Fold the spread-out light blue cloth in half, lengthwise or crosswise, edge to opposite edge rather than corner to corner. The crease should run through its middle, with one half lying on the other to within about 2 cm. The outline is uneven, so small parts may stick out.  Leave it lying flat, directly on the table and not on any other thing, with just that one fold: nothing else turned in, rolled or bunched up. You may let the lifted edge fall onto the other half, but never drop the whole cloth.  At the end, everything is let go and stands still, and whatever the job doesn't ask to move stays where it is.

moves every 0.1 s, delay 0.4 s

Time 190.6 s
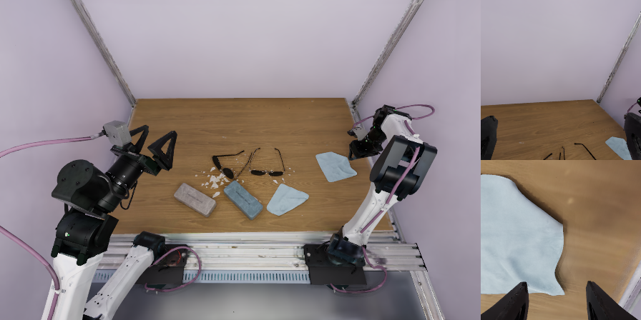C559 R616703369497600503597502523041 L448606332544497590585469457091

R497494498497497499500
R497494498497497499500
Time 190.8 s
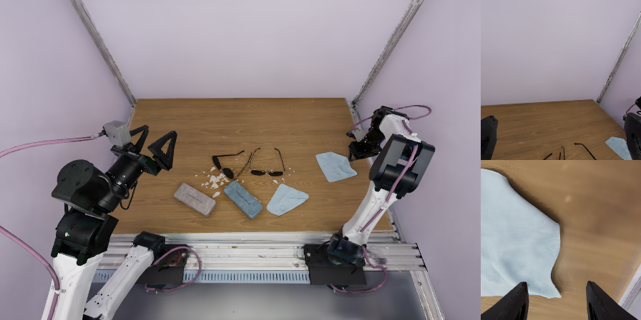C559 R617704369498600502597501524041 L448606332544497590585469457091

R497495498498498499500
R497498497
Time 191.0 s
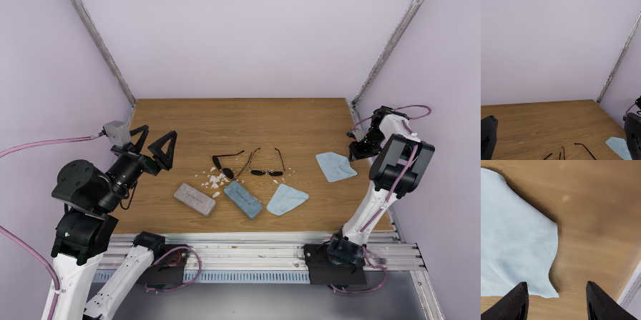C559 R617704369499600502597501524041 L448606332544497590585469457091

R499500496
R500500498
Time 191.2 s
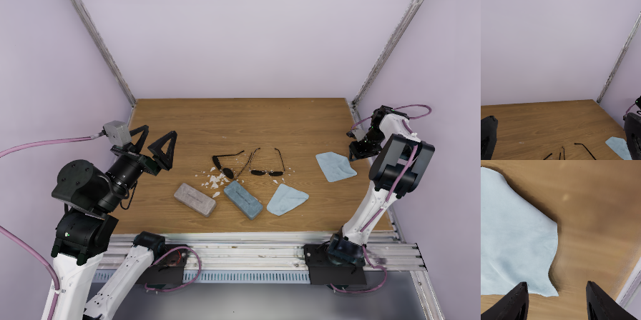C559 R617703370499600501597500525041 L448606332544497590585469457091

hold
hold
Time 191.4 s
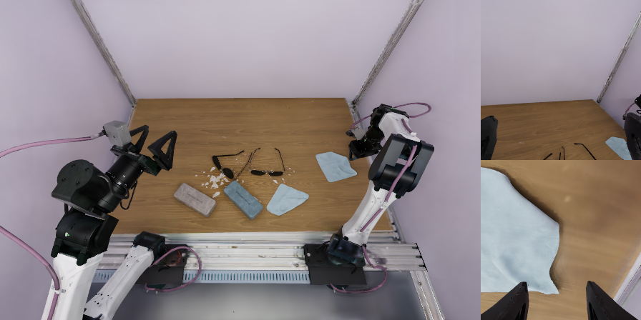C559 R616702369500600500596500526041 L448606332544497590585469457091

hold
R499503498
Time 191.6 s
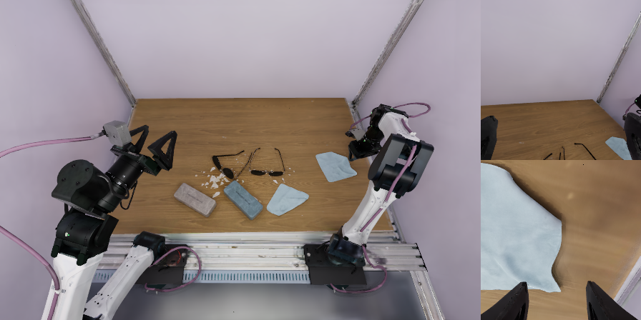C559 R616702369500600499596501527041 L448606332544497590585469457091

R498505497500502500500
R498508495
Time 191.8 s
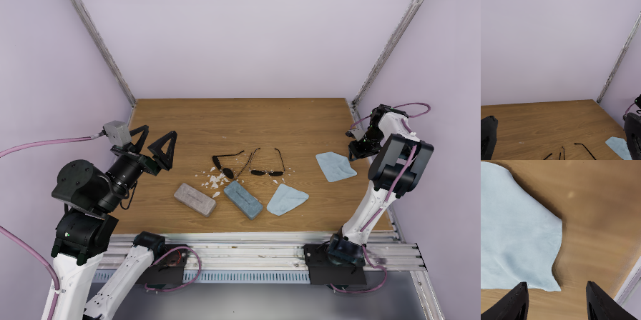C559 R616702369500600499596501527041 L448606332544497590585469457091

R498506495
R499506497501503500500
R499505499502504499500
R499506500503504499500
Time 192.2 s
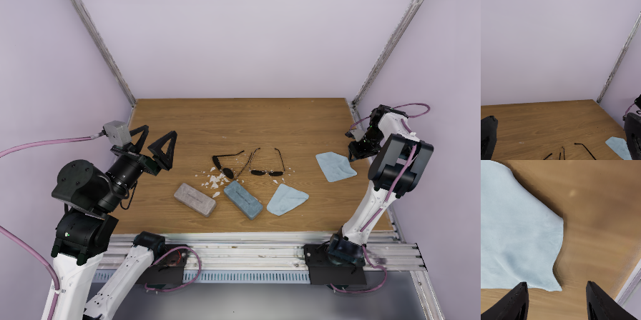C559 R616703368499600498596502527041 L448606332544497590585469457091

R499507500503504499500
R500506502503504499500
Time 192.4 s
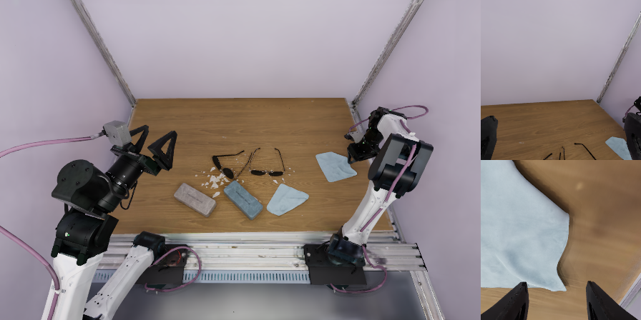C559 R615705367498600496596503527041 L448606332544497590585469457091

R501504503504503499500
R501504504504503499500
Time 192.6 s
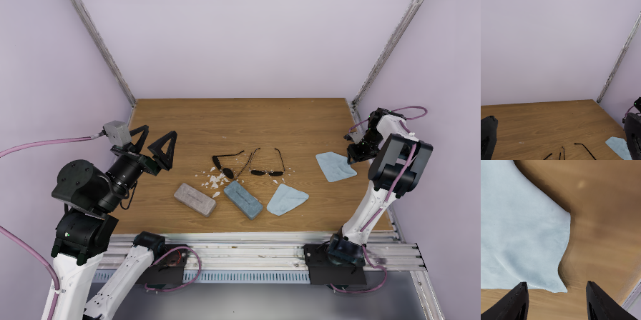C559 R615706366498600496597503526041 L448606332544497590585469457091

R501506503503502499500
R500506503503502499500
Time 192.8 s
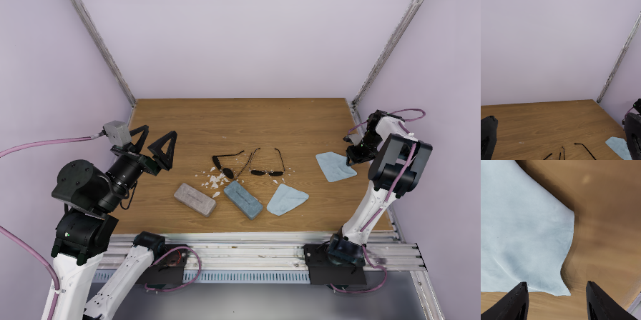C559 R615708365498600496597503525041 L448606332544497590585469457091

R501507503503502499500
R500509502502502499500
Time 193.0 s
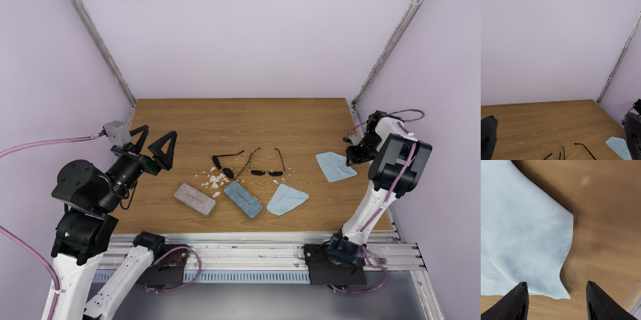C559 R615709365498600496597503525041 L448606332544497590585469457091

R500509502502502500500
R500510502502502500500
